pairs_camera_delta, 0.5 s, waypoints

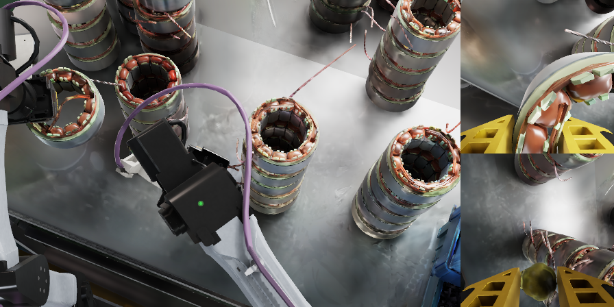R -54 29 857, -3 -14 99, 45 -88 -12, 25. L -309 -75 877, -6 3 100, 99 -10 6, 29. Camera 1100, 0 -38 -92

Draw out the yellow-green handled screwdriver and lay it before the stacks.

R: position x=+27 y=+55 z=+67 rotation rx=-15.8 ry=+11.8 rz=-7.7 grip=-25 | L: position x=+52 y=-46 z=+27 rotation rx=+0.2 ry=+1.7 rz=+2.5 grip=-29
